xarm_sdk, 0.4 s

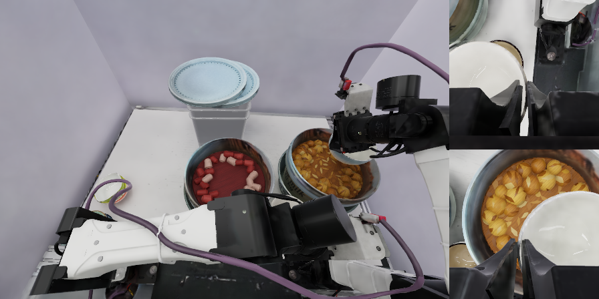R 300 -303 317, 63 7 -77, 20 -98 8, 3. L 56 -177 277, 7 -70 -71, -100 -6 -4, 4. Camera -12 0 711, 58 1 -81, 3 -100 1
right.set_servo_cartesian([299.6, -302.8, 316.9, 174.2, -39.2, 15.2])
right.set_gripper_position(32)
left.set_servo_cartesian([56.2, -176.5, 277.3, -176.5, -44.9, -89.0])
left.set_gripper_position(42)

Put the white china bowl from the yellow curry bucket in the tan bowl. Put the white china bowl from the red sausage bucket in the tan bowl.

right.set_gripper_position(0)
left.set_servo_cartesian([64.9, -208.0, 198.3, -175.2, -53.9, -85.2])
left.set_gripper_position(0)
